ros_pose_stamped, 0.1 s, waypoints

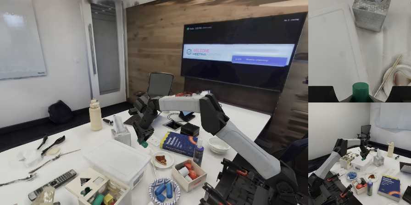R 576 67 202, 47 5 -88, -7 -99 -9, 25. Camera 92 542 669, 62 -71 -34, -75 -66 3
pose: {position: {x: 0.5760, y: 0.0669, z: 0.2022}, orientation: {x: -0.968, y: 0.047, z: -0.243, w: 0.037}}
gripper: {position: 0.0255}

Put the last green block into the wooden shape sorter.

pose: {position: {x: 0.5322, y: 0.2587, z: 0.2124}, orientation: {x: -0.961, y: -0.077, z: -0.238, w: 0.117}}
gripper: {position: 0.0000}
